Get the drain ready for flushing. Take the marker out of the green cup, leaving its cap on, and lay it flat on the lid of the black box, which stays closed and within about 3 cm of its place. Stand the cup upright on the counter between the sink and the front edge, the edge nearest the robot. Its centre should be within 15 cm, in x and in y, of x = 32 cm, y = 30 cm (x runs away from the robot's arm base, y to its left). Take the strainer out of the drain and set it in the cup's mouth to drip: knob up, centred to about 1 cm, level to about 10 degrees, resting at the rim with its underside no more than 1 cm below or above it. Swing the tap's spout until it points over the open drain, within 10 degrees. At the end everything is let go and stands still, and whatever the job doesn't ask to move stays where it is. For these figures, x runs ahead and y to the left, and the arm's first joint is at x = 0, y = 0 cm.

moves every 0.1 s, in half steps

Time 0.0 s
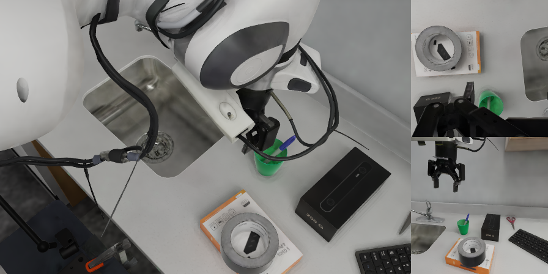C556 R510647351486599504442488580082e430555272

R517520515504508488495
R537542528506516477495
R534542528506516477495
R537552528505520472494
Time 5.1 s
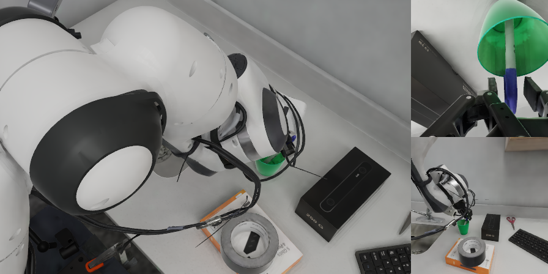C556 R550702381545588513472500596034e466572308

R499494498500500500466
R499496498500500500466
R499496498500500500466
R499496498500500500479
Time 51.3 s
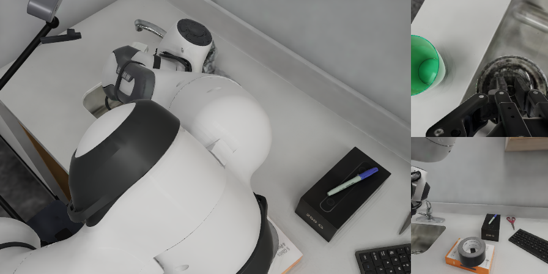C556 R459703400459590513533501594012e492587288

R483432398502524496490
R484448414502520496490
R490458446503516498490
R495464465506514498490
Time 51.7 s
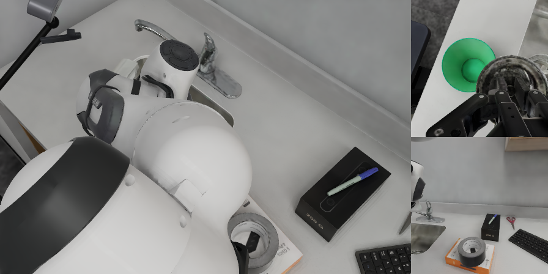C556 R455699383461591515542503591012e486578273

R501468480506514498490
R502468489508512497490
R507468495508510497490
R511470505509508496490
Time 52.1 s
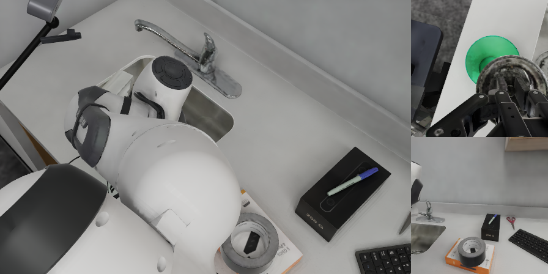C556 R453699375460590516546504589012e483576266

R514470513508508494490
R517470517508506494490
R516468520508506494490
R519468521508506494490
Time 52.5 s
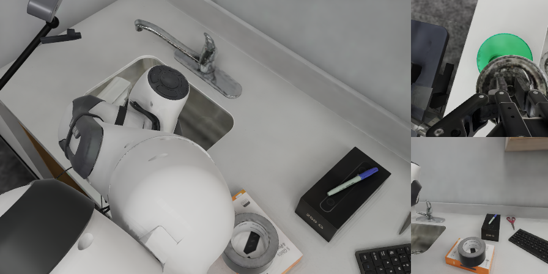C556 R451699372460590517548505588012e481575263

R519468521508506494490
R521468527510504493490
R523468533510504493490
R523470537510502493490
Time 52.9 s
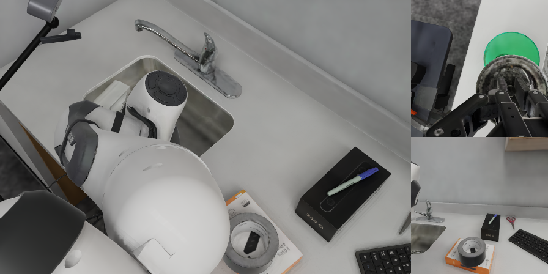C556 R451699369460590517550505587012e480575260

R526470541510502493490
R527468542510502493490
R527468542509502492490
R527472535507500493490
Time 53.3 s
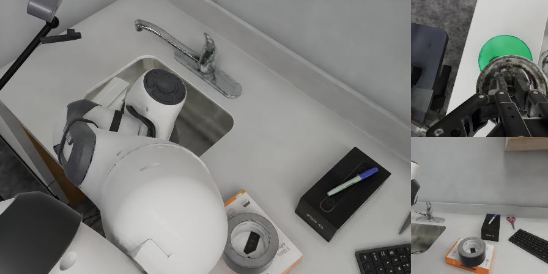C556 R451697372462590520550502587012e479574260

R523480526504500495490
R516490516
R507496507
hold
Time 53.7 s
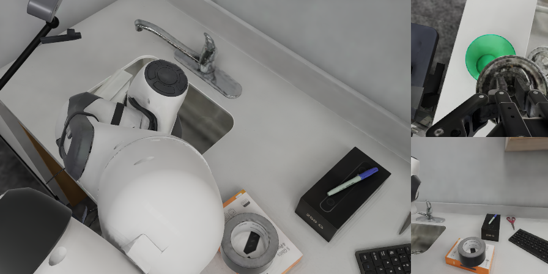C556 R454695374464591522551499586013e479574260

R496502498
R495502496
R495502496
R494502499
R496500501
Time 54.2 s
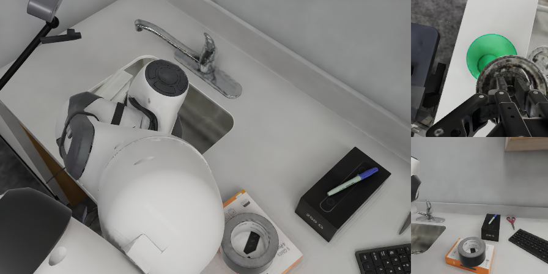C556 R454695374464591521551500586013e479574261

hold
hold
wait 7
R478504503
R462506504
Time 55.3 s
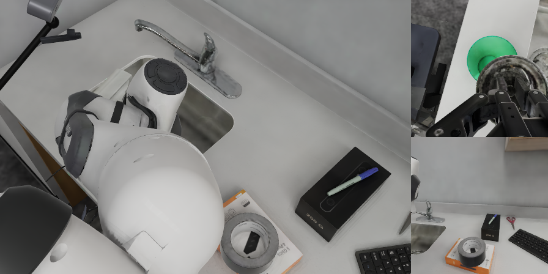C556 R453695374463591521550500587013e479574261

R450508508
R450510508
R459518504
R471522500501506497490
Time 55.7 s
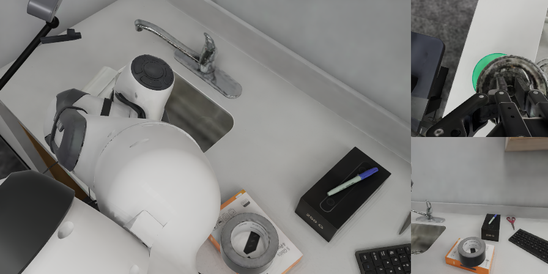C556 R446695376462590520548501588013e480574265

R479526498501508497490
R483524497501508497490
R483524497501508497490
R483522497501506497490
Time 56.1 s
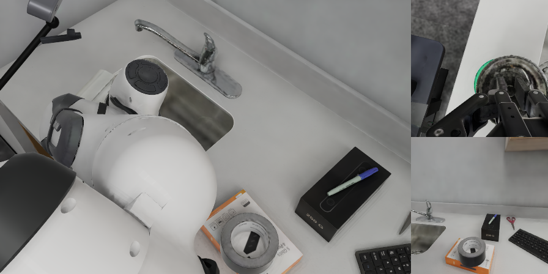C556 R444698377462590520548501588013e480573268

R483522497501506497490
R488518496501506497490
R492514496501506497490
R494510495501506497490
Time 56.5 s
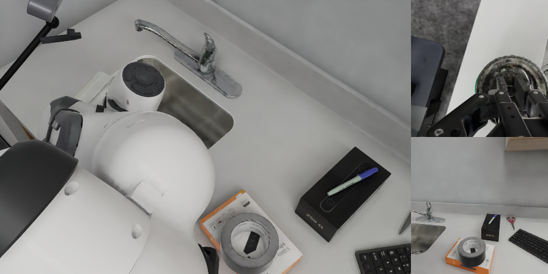C556 R443699377462590520548500588013e480573270

R495508493499508498490
R495508493499508498490
R495508493501506497490
R497506495
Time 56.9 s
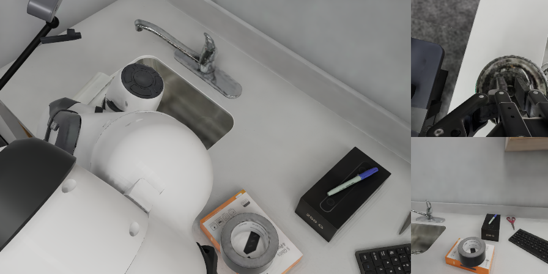C556 R442700377462590521549500587013e479573270

R497506495
R501504497
hold
hold
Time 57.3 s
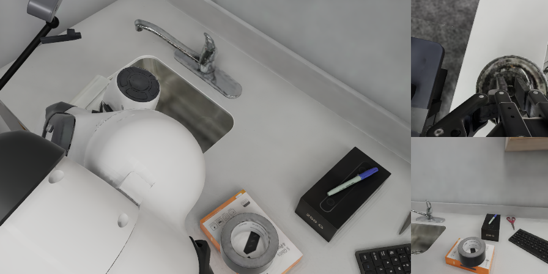C556 R442701376464591521550500586013e478572271

hold
R498496501
R498496501
R498496501
R498496501
R498496501
R498496501
R498502501
R499510503
R499510503
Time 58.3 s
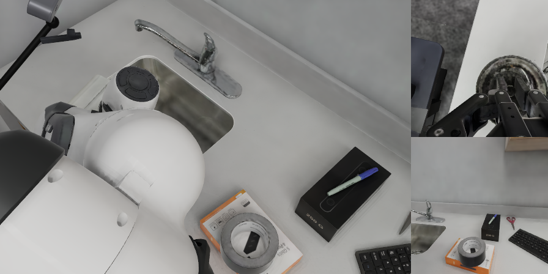C556 R442701376464591521550500587013e478572271

R498512501
R501514502
R503512501
R503510501
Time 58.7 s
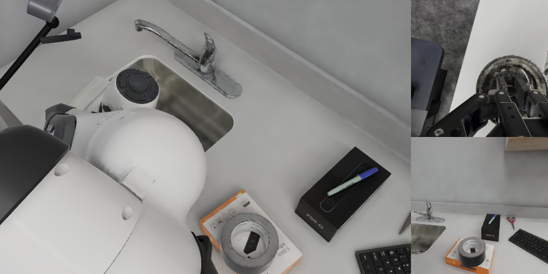C556 R442702376463590522550500587013e478572272

R504508499
R504506499
R504506499500500500514
R503506501500500500509
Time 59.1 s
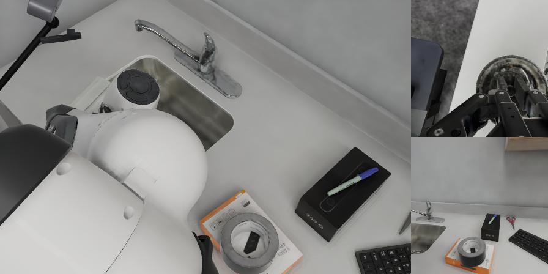C556 R442702376463590522550500586015e479572272

R503504501500500500509
hold
hold
hold
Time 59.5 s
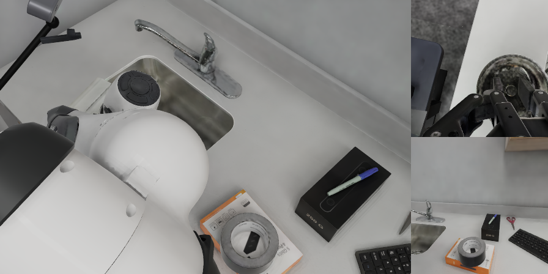C556 R442703376463590522550500586022e479572272

hold
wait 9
R517468496
R533436494
R552434515
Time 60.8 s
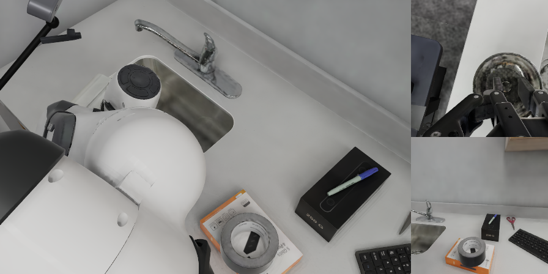C556 R445699377465591521550499587022e478572271

R562446540
R558462560504502509500
R547476572506500513494
R540488579506498515494
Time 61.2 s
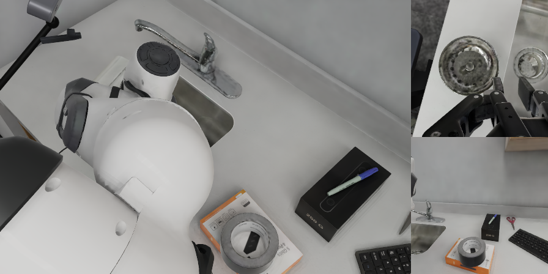C556 R457694385469592523550496586019e478572271

R535496583504498517494
R519498560503498518500
R519500560503498518500
R523502562503498518500
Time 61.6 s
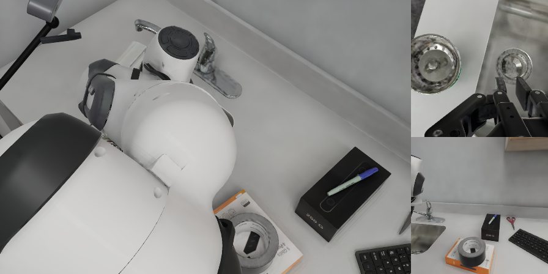C556 R462694394468592524550494586016e482575277

R532504571503498518500
R520504554501498519500
R518504561501498519500
R518506565501498519500
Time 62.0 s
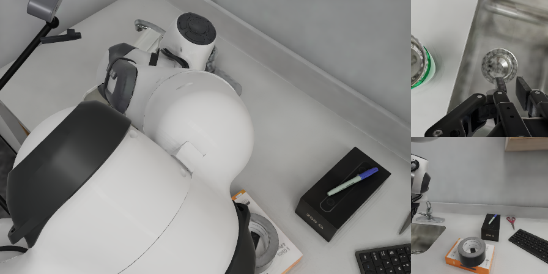C556 R469694404468591525549493587016e486580284

R525508575503500518500
R515508557503500518500
R507506563501498519494
R502504569501498519494
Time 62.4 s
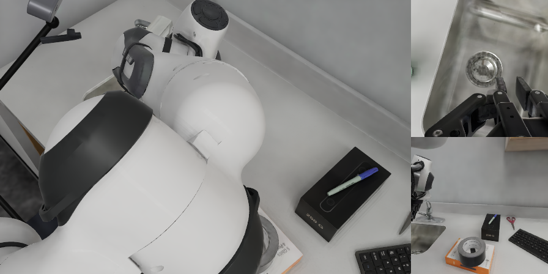C556 R474693413467590527550492586016e489583289

R501500582501498519494
R497504563500498517500
R485502563500498517500
R478498566501498519500
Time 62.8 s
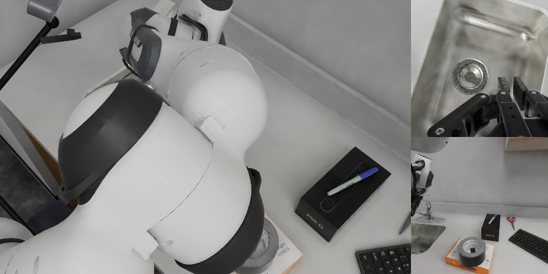C556 R475690426466590529549491587009e490588297

R473494577501500519500
R478500556498500518500
R474500557497502517500
R472498561497502517500
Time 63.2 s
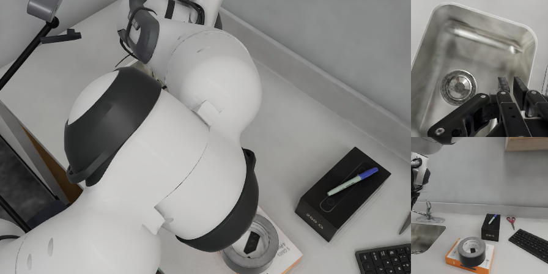C556 R472686436465588531547489587009e490591304

R466494570498502518500
R472502551495504518500
R473502555495504518494
R473502560495504518495
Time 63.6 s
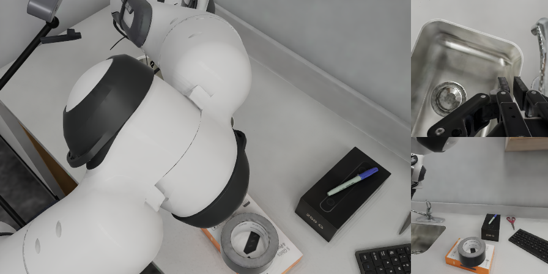C556 R468682446464588532547487588007e488593311

R471498571495504518495
R476506553495504518500
R489512558495504518500
R504518565495504518500
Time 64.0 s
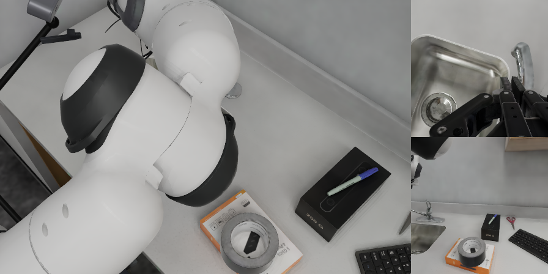C556 R464677457463587534546486587004e485596318

R516520572494504519490
R513526557494502519496
R517534549495502518496
R520540540495500518500
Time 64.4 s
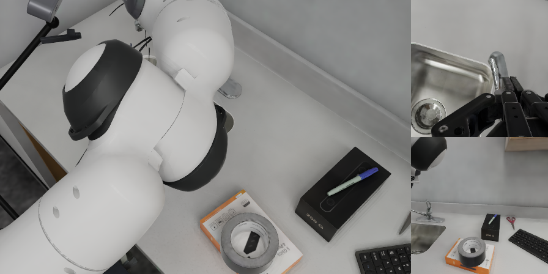C556 R466675466462586535548486587000e483601325

R525542533494500516500
R527542528496498515500
R523542523496498515500
R517544517496498515500
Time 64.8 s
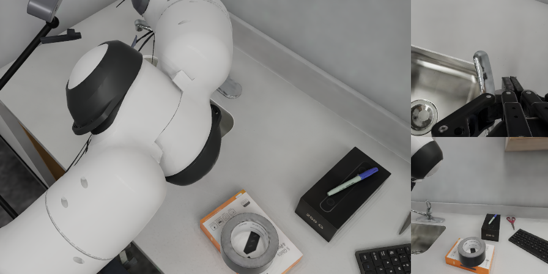C556 R470674471462585535548486586000e481606329

R514544513495498513500
R511544509495498513500
R511544509495498513500
R513546508495498513500
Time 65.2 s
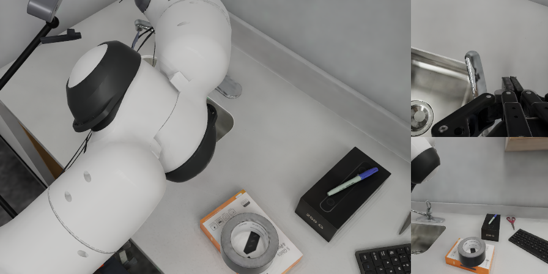C556 R472674474461585535548486586000e480608332

R509546503495498513500
R506548498495498513500
R503548493495498513500
R503548491494498512500
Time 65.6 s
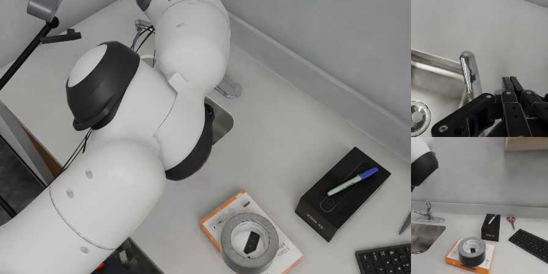C556 R472674475461585535548486587000e479610333

R502548489494498512500
R502542492495500511500
R501530497497500509500
R499514498
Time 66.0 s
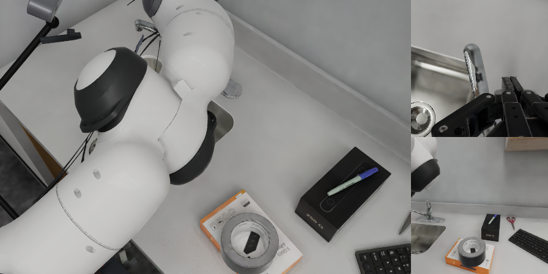C556 R473681474457584533548491587000e480614334

hold
R497490499
R497488499
R496490498
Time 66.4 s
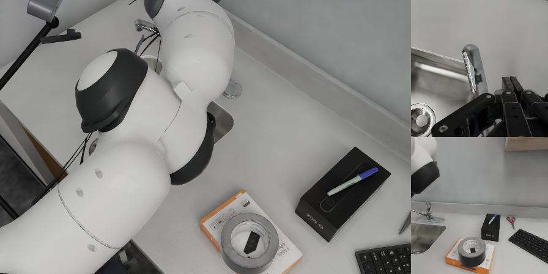C556 R473681475456583533549491587000e480615335

R499494496
R501496494
R501498494
R501498494
R501498494
R501498494
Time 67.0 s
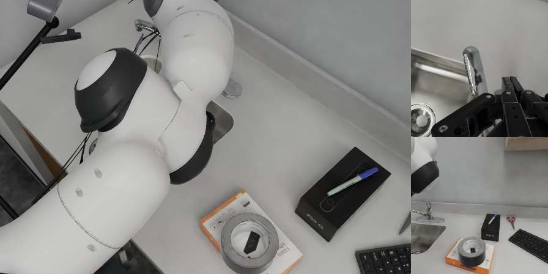C556 R472680475456583533548491587000e480615335

R501500494
R501502494
R501504494
R501504494
R492526506
R483546517
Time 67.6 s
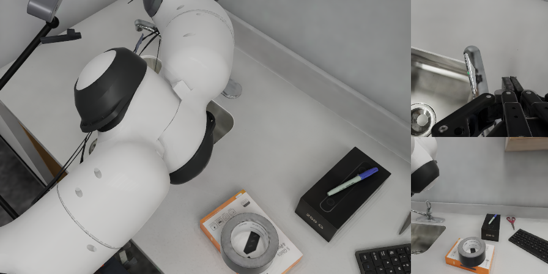C556 R472681474456584532548491587000e480615335

R473562528
R466574538
R462576548
R468574552506504501500
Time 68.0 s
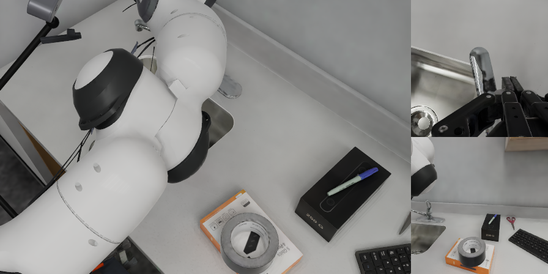C556 R468688475455584530547493588000e478617337

R480554538507504500500
R491534523506504498500
R494518495506504498500
R488510469505504497500
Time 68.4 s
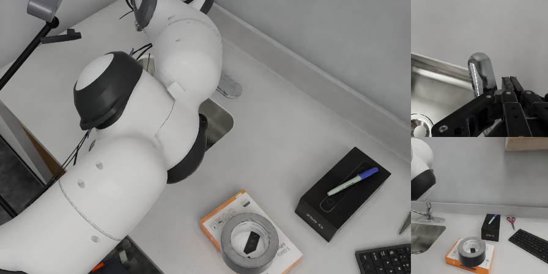C556 R464694477455583532548492588000e478619338

R481508440
R476502412
R477500421
R482500410
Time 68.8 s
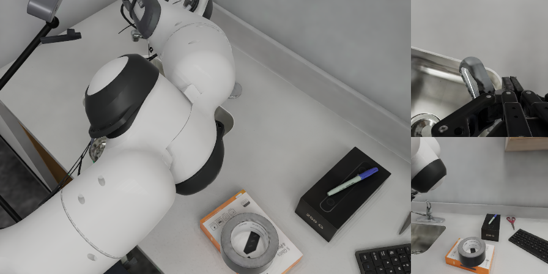C556 R462695468455583533549492587000e484613330

R485500408
R487498429
R494498421
R501496417
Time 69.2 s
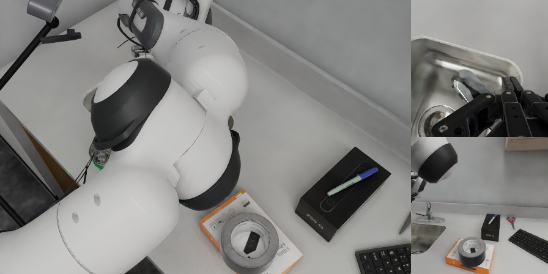C556 R462695457455583533548492587000e489607321

R502496436
R508496434
R509496433
R510498437
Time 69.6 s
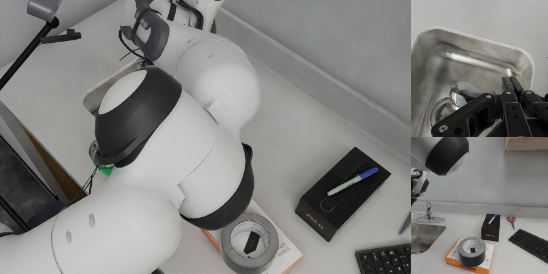C556 R464695447455583533549493587000e492603313

R512500440
R514500447
R515500451502496496500
R508502465504496495500
